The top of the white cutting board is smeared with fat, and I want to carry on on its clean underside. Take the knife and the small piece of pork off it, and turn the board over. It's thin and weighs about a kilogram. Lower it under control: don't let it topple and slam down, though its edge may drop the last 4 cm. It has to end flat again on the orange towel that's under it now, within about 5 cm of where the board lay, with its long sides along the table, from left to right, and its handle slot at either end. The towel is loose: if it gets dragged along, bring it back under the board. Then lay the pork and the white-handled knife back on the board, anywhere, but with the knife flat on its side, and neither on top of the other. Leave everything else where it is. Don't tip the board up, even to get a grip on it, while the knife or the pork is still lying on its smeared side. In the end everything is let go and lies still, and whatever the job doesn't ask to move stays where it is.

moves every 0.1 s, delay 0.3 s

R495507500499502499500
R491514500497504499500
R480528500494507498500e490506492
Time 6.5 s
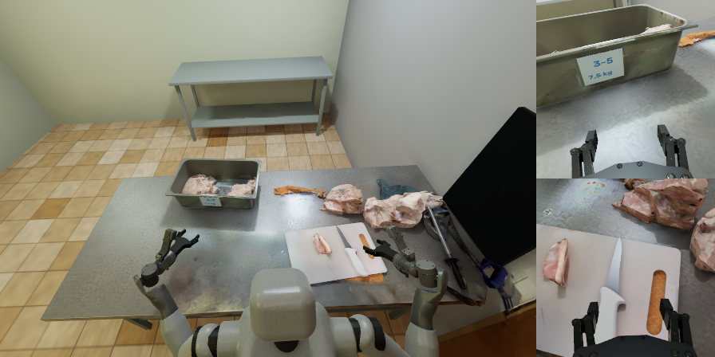C546 R606739378466558574591503540072e609741263 L392742399535527590593501463072e411759282

R474539501492510496500e485511493
R473537498492506497500
R480527499495503499500
R491516501
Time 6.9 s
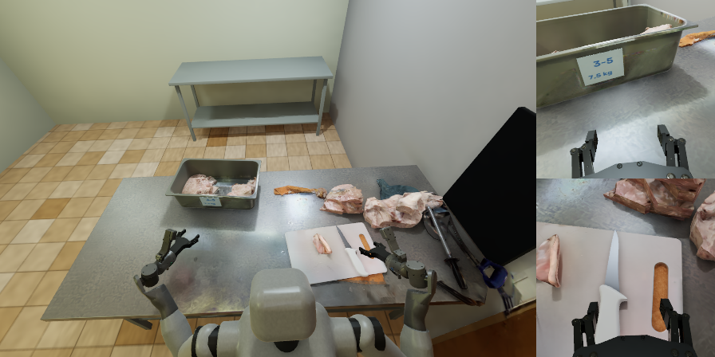C546 R601750378477565572596501529072e606743262 L392742399535527590593501463072e411759282

R495510501
R499504501
hold
hold
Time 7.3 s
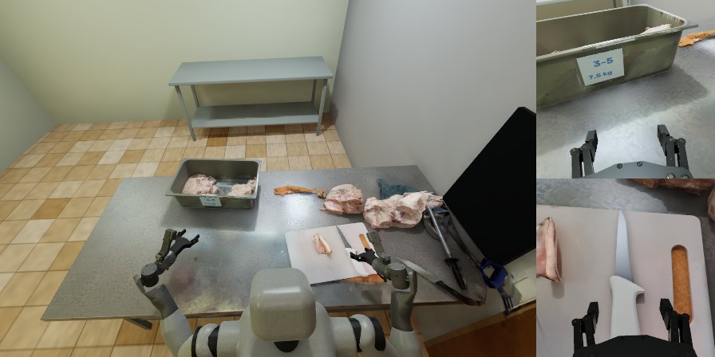C546 R596757378480569570596501527072e602746260 L392742399535527590593501463072e411759282

hold
R500506500
R500510500
R500520498
R500526498
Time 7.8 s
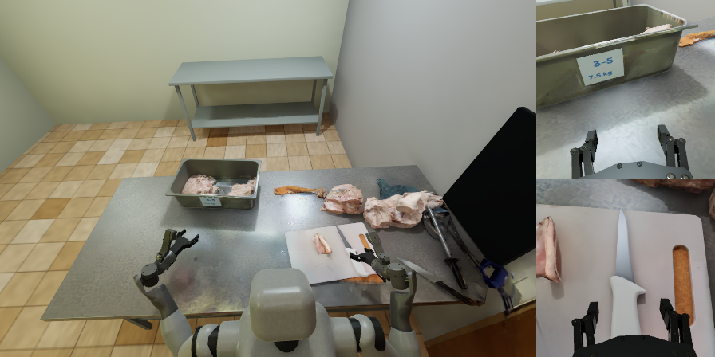C546 R596758378480568570596501527072e601747260 L392742399535527590593501463072e411759282

R499526498
R499522498
R499516499
R499513499
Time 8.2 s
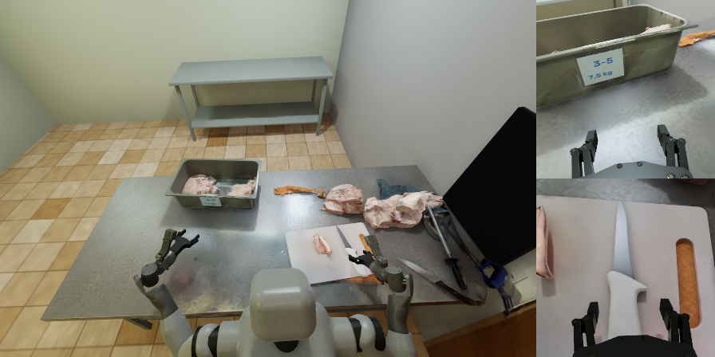C546 R596767378480568570596501526072e598748258 L392742399535527590593501463072e411759282

R500507499500500500460
R500503499500501500460e502497496
R500501499500501500460e503496497
R499501499499499500460
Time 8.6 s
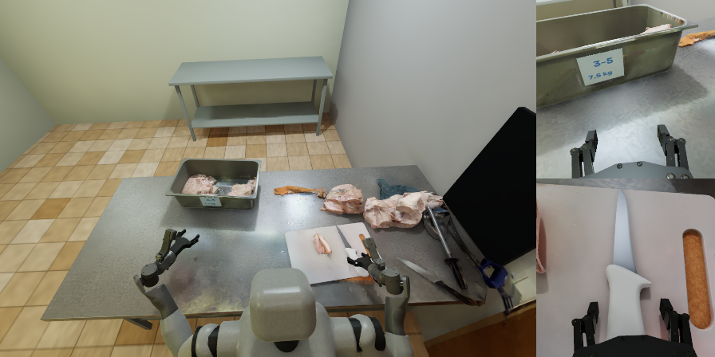C546 R596771378480568570596501527061e596749256 L392742399535527590593501463072e411759282

R499501499499499500460
R499501499500500500460
hold
hold
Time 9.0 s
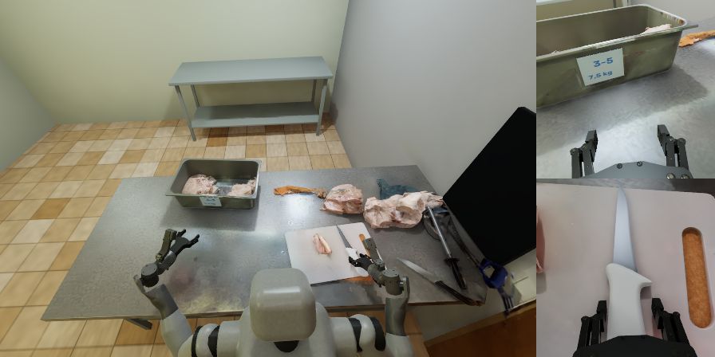C546 R596771378480568570597501526054e596748255 L392742399535527590593501463072e411759282

hold
hold
R500495500
R500489500
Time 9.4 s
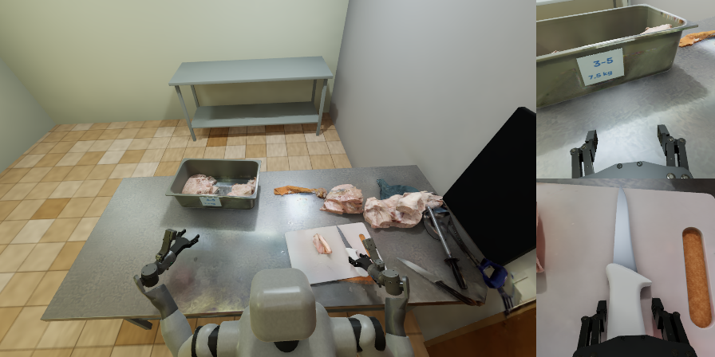C546 R596771378481568571597501526054e597748255 L392742399535527590593501463072e411759282

R501474501
R501461502
R495457504502498498490
R488460505502496499490
R471469508502491499490
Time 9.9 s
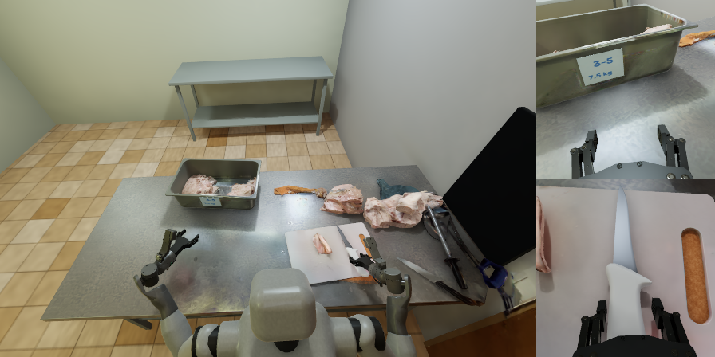C546 R596764377480569569597502526054e600746257 L392742399535527590593501463072e411759282

R461482508501488497490e531474510
R444493508500484498490
R435497509500481499490
R430497511501480500490
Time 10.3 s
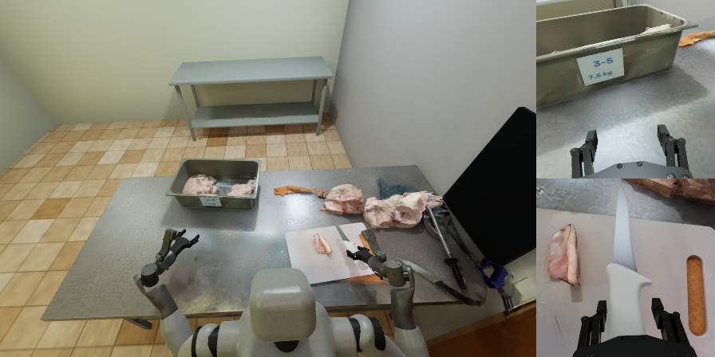C546 R585753379473568568593502536054e609740263 L392742399535527590593501463072e411759282

R431496513502480500490
R430496513502480500490e517486549
R431496513502481500490e515483554
R433497512502481499490
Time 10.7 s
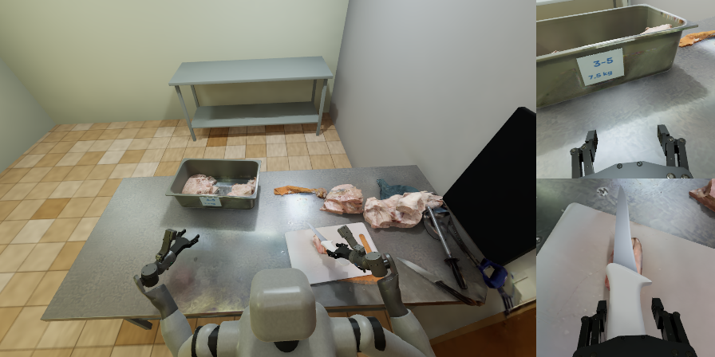C546 R558754381456569557580502560054e616736276 L392742399535527590593501463072e411759282

R432495513502480499490
R430494513502480500490
R429493513502480501490
R429494513502480501490e474493564
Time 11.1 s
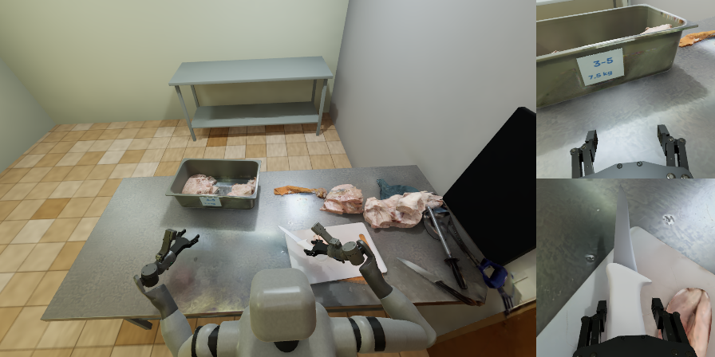C546 R530755384442569543561502579054e616733298 L392742399535527590593501463072e411759282

R430494513502481500490e470488562
R431495513502481500490
R429494512502480500490
R437499512502482500490
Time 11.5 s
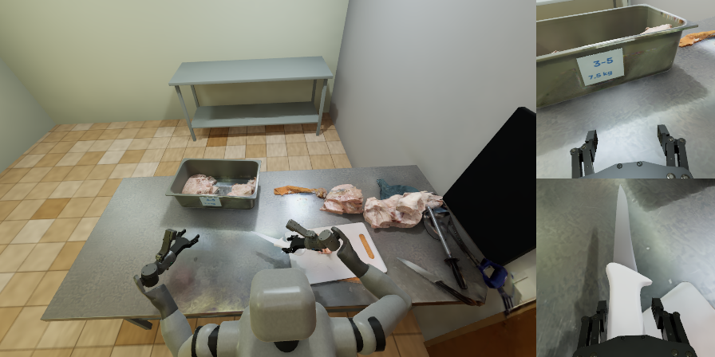C546 R502755387432569525537502593054e606732321 L392742399535527590593501463072e411759282

R444502511502485500490
R459510508501489500490
R469514506501492500490
R484523504501496500490
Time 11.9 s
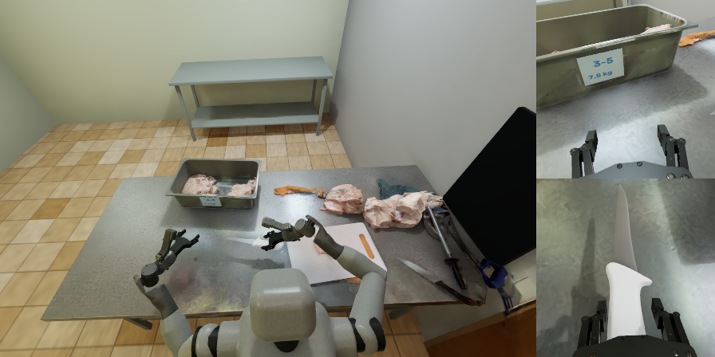C546 R477756390428569508513502599054e591727339 L392742399535527590593501463072e411759282

R492527502
R498529501
R498527500
R498519499
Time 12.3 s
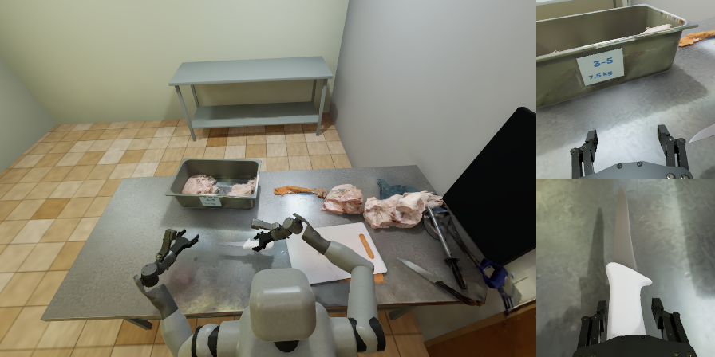C546 R469765391427568504505500600054e582727343 L392742399535527590593501463072e411759282

R498513499
R498504500500499501520
R499500501500500500520
R499500501500500500517
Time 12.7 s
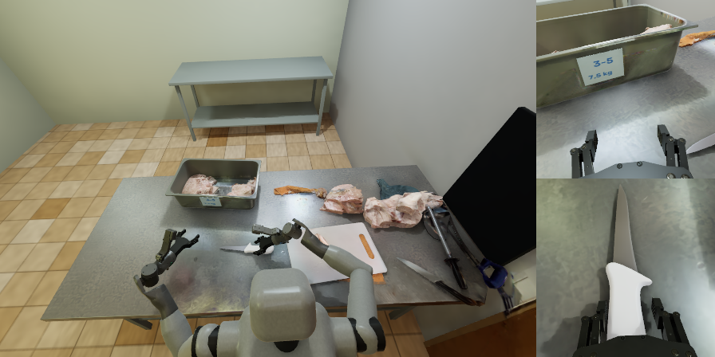C546 R469774391427569503505501600054e582730342 L392742399535527590593501463072e411759282

R498498501
R498498500
R499498500
R499498500
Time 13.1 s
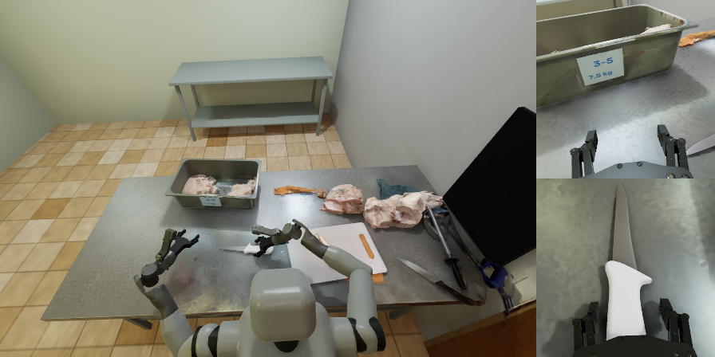C546 R469775391427568503505501600072e581731341 L392742399535527590593501463072e411759282

R499498500
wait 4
R500494501
R500490501
R500478500
R501468500
R509464502501503500500
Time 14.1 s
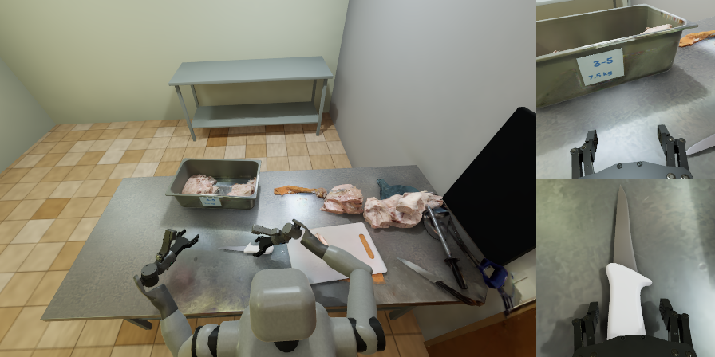C546 R468773391427568503505501600072e582730342 L392742399535527590593501463072e411759282

R518466503501507500500
R536477503500513500500
R549486502500518500500
R561497500499522499500
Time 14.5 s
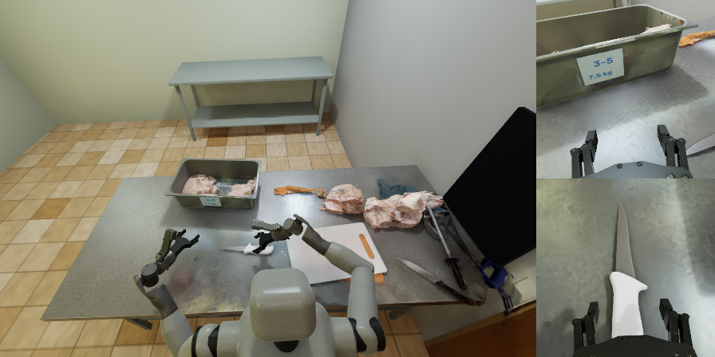C546 R471760391427569506509501600072e586728341 L392742399535527590593501463072e411759282

R563499498499524500500
R566501499499524500500
R566501498498524500500
R567501499498524499500
